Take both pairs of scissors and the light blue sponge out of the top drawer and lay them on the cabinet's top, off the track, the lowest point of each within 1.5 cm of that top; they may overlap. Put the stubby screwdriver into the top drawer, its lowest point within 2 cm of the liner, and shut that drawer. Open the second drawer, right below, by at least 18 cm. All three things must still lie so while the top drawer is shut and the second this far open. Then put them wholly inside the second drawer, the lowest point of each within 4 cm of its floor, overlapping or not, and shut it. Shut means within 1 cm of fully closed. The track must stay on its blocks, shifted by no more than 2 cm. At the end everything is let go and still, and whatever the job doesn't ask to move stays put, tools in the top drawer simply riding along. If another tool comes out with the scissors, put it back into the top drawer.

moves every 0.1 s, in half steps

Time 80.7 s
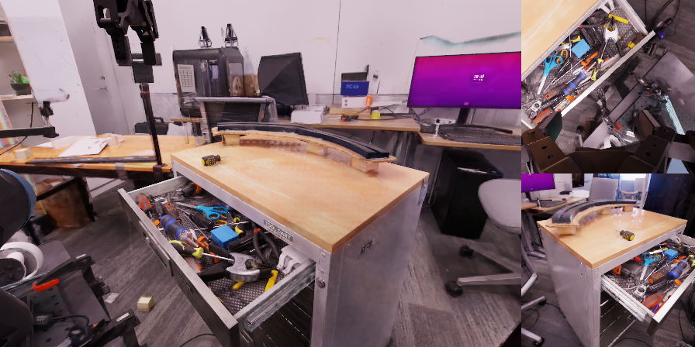C523 R448498367499600499497499400085

R490520508500506500500
R483540517500512500500
R465580533500524500490
R454604542500532500490
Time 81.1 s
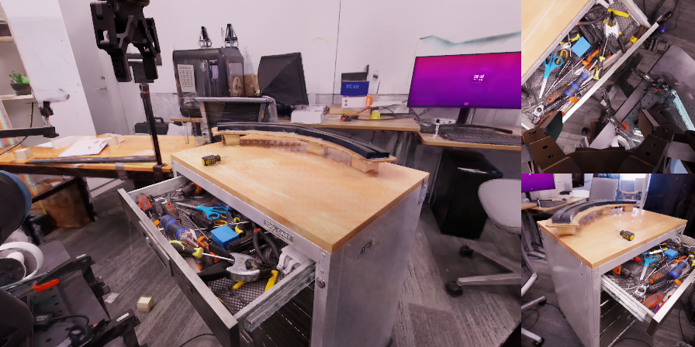C523 R445507371499600499487499401079

R442624550500538500484
R440628550500540500493
R440630552500540500486
R440630552500540500492
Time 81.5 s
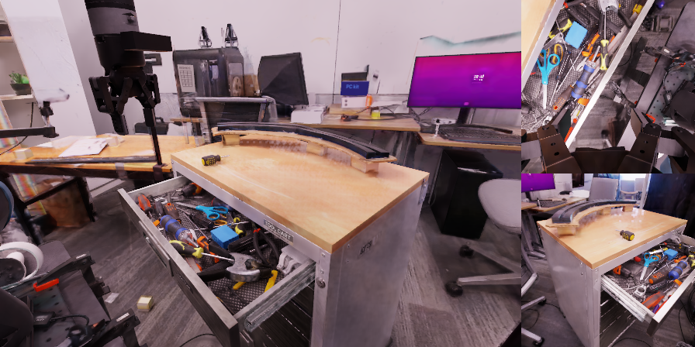C523 R435530380500600499463499407063

R440630552500540500486
R438632553500540502493
R438632553500540502487
R438632551500538502493
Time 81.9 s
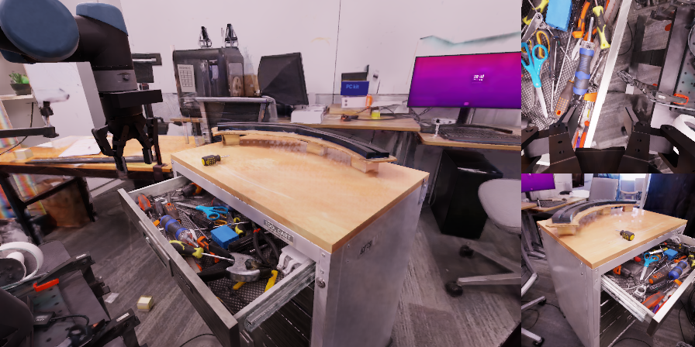C523 R425553390500600500441500420049

R440632548500538500484
R442636546500538500490
R455626534500528500492
R467618521498518502500
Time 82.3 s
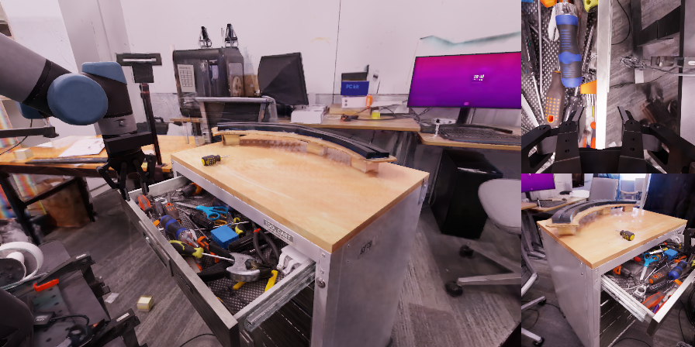C523 R416576398501600501425501434036

R482598505498508502500
R486586497
R481550483
R469526473
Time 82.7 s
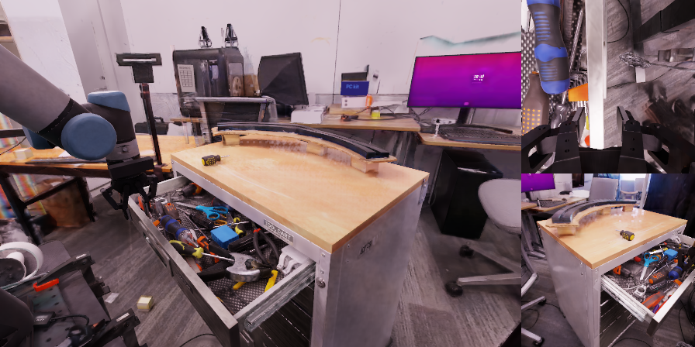C523 R413588398500600500423500436036

R454506462
R444506454
R444506452
R450506458
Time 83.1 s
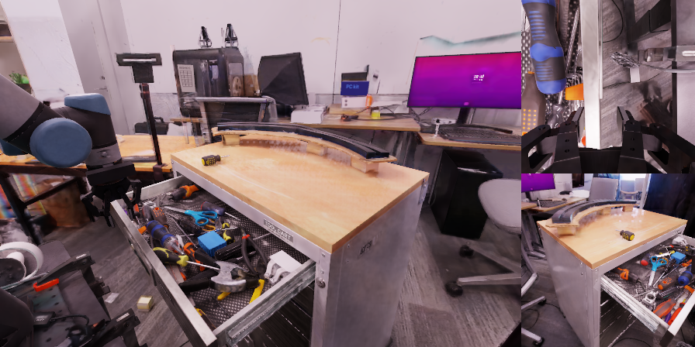C523 R405589391500600500423501436036

R469504473
R483504485
R494504494
R494504494
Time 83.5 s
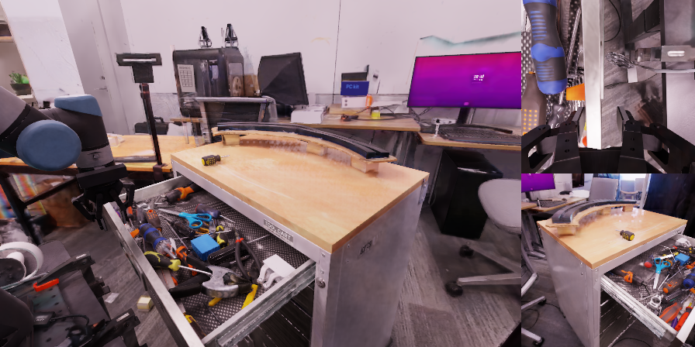C523 R403589389500600500423500436036

R494502496
R496502496
R498502498
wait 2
R500476500
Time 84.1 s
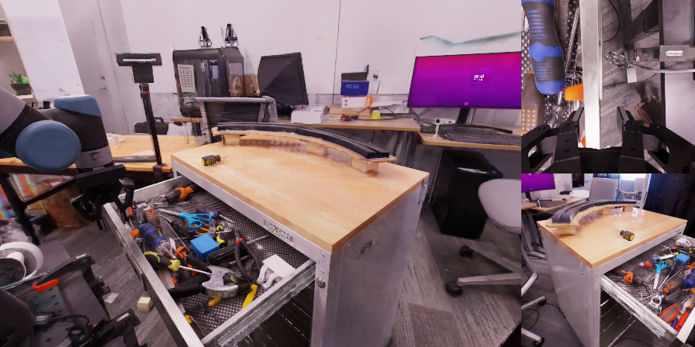C523 R402589389500600500423500436036

R504450502
R529444519500490500500
R551458536502480500500
R593482564502464500500
